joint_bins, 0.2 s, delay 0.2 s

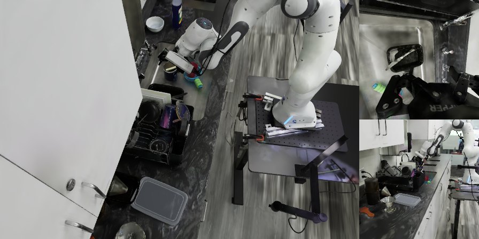R joints -44 22 30 -130 -17 177 98, 642 -114 160, 50 3 -87, 85 -19 49, 88. Camera 472 771 1187, 6 -50 -86, -99 -12 0

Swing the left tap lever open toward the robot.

129 128 128 128 130 128 127 254
